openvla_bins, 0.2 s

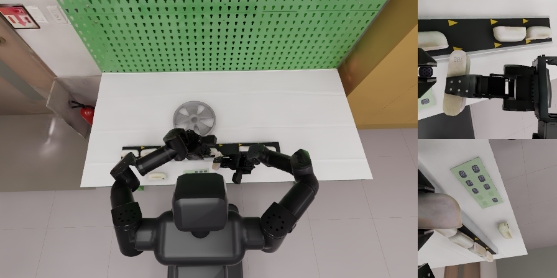R 49 138 1345, -82 9 56, -51 -54 -67, 38. L -4 80 1301, 49 42 76, -15 91 -40, 12. Camera 1427, 1 -40 -92

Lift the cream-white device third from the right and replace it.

123 133 124 139 112 115 0 135 128 128 126 127 128 0
